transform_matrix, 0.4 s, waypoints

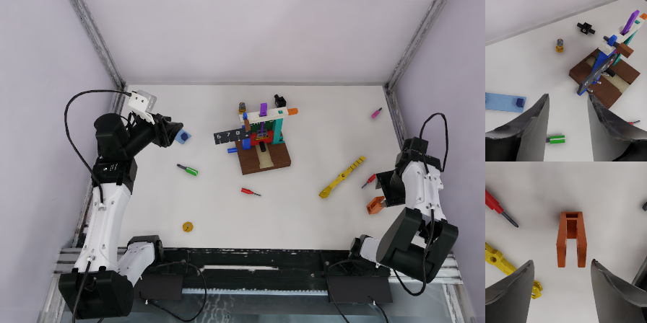R 195 -404 105, 7 -27 -96, -99 -13 -3, 55. L 319 232 319, 82 -55 -14, -54 -84 11, 35. Camera -185 27 990, 49 1 -87, 1 -100 -1
right matrix: 0.117 -0.991 0.071 0.195 -0.952 -0.132 -0.275 -0.404 0.281 -0.035 -0.959 0.105; gripper: 0.055
left matrix: 0.182 -0.536 0.825 0.319 0.013 -0.837 -0.547 0.232 0.983 0.110 -0.145 0.319; gripper: 0.035

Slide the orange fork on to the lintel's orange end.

right matrix: 0.130 -0.990 0.057 0.191 -0.953 -0.140 -0.269 -0.406 0.274 -0.019 -0.962 0.075
left matrix: 0.183 -0.536 0.824 0.319 0.013 -0.837 -0.547 0.232 0.983 0.111 -0.146 0.319
